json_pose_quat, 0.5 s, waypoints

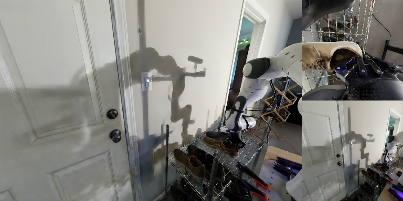R 276 -389 -159, -25 1 -97, -97 3 25, 12. Camera 142 553 476, 79 -55 -26, -57 -82 -4
{"arm": {"position": [0.276, -0.389, -0.159], "rotation": [0.087, 0.690, -0.713, -0.089], "gripper": 0.012}}

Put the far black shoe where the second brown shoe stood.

{"arm": {"position": [0.277, -0.389, -0.159], "rotation": [0.085, 0.688, -0.716, -0.087], "gripper": 0.046}}
